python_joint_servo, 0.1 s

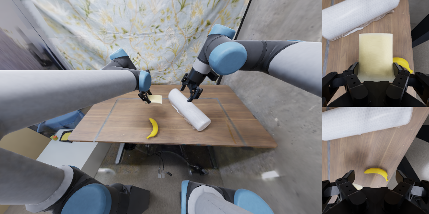R joints -187 -99 107 -99 -75 64, 449 -106 301, 5 26 -97, -94 -31 -13, 85. L joints -200 -87 110 -121 -113 69, 501 110 236, 0 -42 -91, -100 0 0, 69. Camera 37 15 630, 69 3 -72, 3 -100 -2
right.servo_j([-3.266, -1.721, 1.863, -1.727, -1.309, 1.122])
right.gripper.move(0.085)
left.servo_j([-3.486, -1.517, 1.912, -2.118, -1.978, 1.199])
left.gripper.move(0.069)

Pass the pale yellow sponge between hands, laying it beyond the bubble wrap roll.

right.servo_j([-3.128, -1.573, 1.782, -1.815, -1.199, 1.472])
left.gripper.move(0.030)
